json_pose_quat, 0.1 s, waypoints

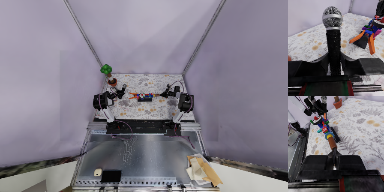R 349 -202 97, 26 95 -14, 88 -30 -38, 0. L 388 260 86, 66 -75 -5, -74 -67 5, 37. Camera -175 -4 972, 50 0 -87, 1 -100 0
{"right": {"position": [0.349, -0.202, 0.097], "rotation": [0.493, -0.678, -0.331, -0.434], "gripper": 0.000}, "left": {"position": [0.388, 0.260, 0.086], "rotation": [0.297, 0.667, -0.281, 0.622], "gripper": 0.037}}

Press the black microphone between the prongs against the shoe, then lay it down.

{"right": {"rotation": [0.490, -0.677, -0.332, -0.438]}, "left": {"position": [0.387, 0.254, 0.087], "rotation": [0.300, 0.658, -0.296, 0.624], "gripper": 0.000}}
